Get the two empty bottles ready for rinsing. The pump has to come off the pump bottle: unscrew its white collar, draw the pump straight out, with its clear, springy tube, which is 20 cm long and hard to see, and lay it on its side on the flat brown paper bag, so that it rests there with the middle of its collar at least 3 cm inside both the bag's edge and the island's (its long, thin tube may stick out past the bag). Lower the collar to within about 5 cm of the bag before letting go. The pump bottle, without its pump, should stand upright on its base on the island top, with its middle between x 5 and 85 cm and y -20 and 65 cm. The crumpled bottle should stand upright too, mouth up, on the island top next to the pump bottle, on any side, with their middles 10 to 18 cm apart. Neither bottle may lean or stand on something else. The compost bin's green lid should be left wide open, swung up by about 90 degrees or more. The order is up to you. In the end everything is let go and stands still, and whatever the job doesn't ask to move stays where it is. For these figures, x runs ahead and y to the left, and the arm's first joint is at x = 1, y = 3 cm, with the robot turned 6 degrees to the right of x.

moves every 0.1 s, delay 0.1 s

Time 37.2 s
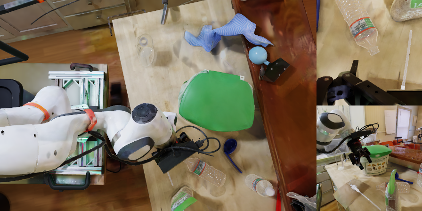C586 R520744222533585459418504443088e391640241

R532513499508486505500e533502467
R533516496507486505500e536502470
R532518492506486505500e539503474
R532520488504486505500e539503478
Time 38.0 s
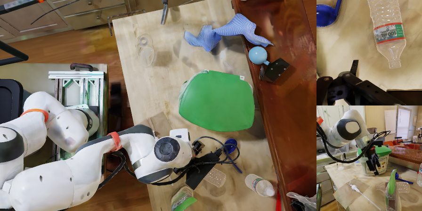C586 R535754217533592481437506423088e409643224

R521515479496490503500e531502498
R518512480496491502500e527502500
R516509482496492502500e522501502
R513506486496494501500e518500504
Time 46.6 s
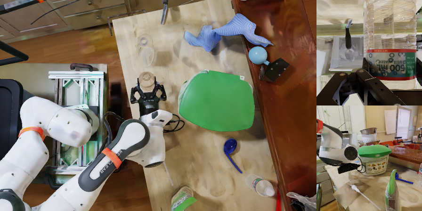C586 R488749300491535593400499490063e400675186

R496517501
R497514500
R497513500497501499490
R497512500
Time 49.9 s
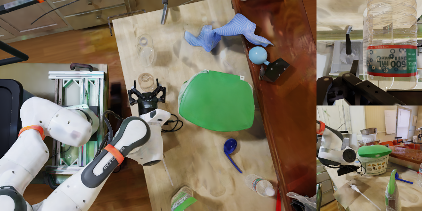C586 R487753300492537592400500492088e401672188

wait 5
R501494486
R502489472
R502488472
R503485463
R503482460
R501485468
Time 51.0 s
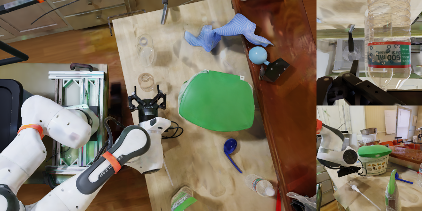C586 R488751293494536593400500493088e396672189

R505488464496500501486
R508492461493502501486
R510495458491503502489
R513495453490503502487
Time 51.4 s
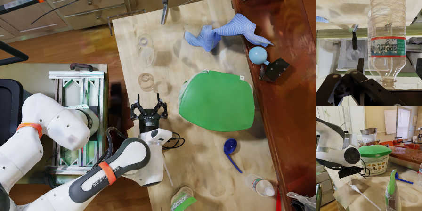C586 R491748283496537593400500496074e390671192

R514495451489502502488
R514495453489501503491
R519496455488501503489
R524498458487502504489
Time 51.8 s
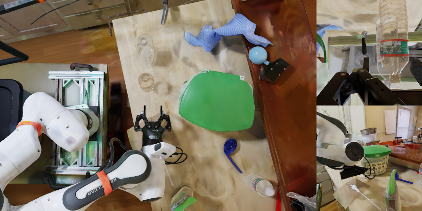C586 R496746270501543590400500501060e386669194

R527499461486502504492
R532498465485502504489
R536497469483502504489
R537497472483502504492
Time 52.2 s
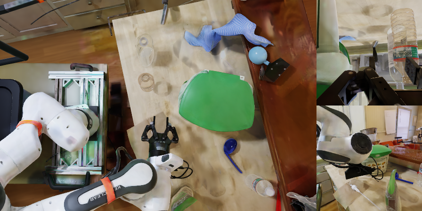C586 R504745259506551586400498508043e390665196

R541496475483503504489
R545496476482504504488
R546495478482505503491
R549496479483506502488
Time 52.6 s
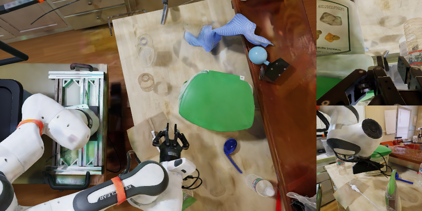C586 R515744252508561579401496513027e397660199

R550496480483507501488
R549497481485508501489
R549501478487509501488
R548503476489510501489
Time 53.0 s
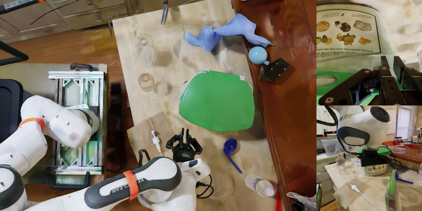C586 R527742246513570570402497521015e406655203

R545504477491510500489
R536502482493508500500
R532502489496507499496
R529502495498507499500
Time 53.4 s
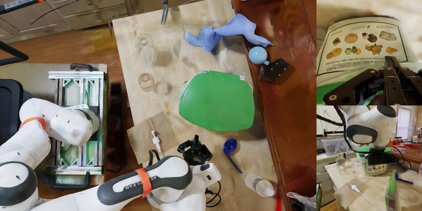C586 R538744240519574564405499530003e413653205

R527503498499506499500
R525502501500506499500
R523500501500505499500
R521498502501504499500
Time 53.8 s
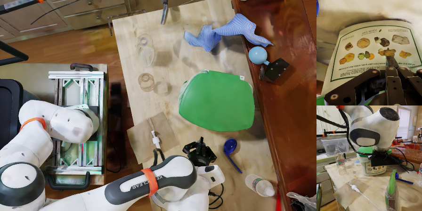C586 R543747239523574563406499535000e417654205

R520497502501504499500
R520496502501504498500
R520496502501504498500
R517495503501503498500
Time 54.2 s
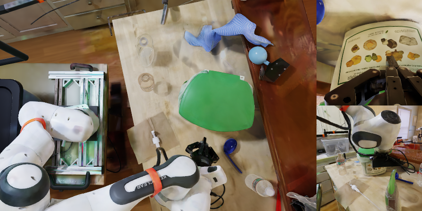C586 R546749238525574563407499538000e420655204

R514493503
R512492504
R512491504
R511492504
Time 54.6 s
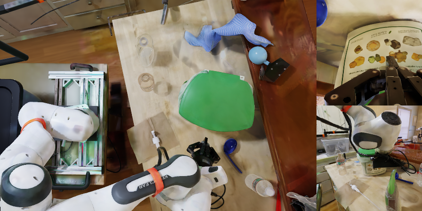C586 R547749238526574562408499539000e421655204

R511492504
R509493503
R506496502
R503498500
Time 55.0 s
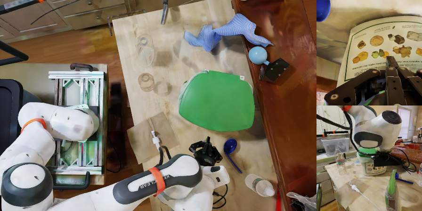C586 R550747239527573563408500540000e422655204

hold
R499501499
R499501499
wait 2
R499502511507500497500
R499503522514499494500
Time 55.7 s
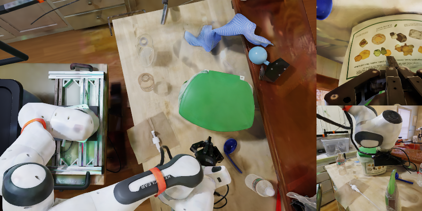C586 R550747239528572563408500540000e422655204

R499503527516499492500
R500503529517498492500
R501492522513498493500
R501480516510498494500
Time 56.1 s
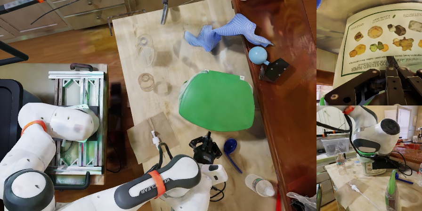C586 R550748245530564571409498541000e421659200

R502469510506498495500
R501460507503498495500
R499449506502498496500
R496443507502498498500
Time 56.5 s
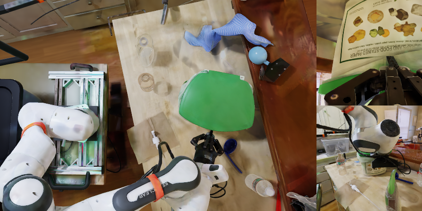C586 R552742248533559574409500541000e420661197

R495436513
R495434519502498500500
R496435526503498500500
R497438530503498500500
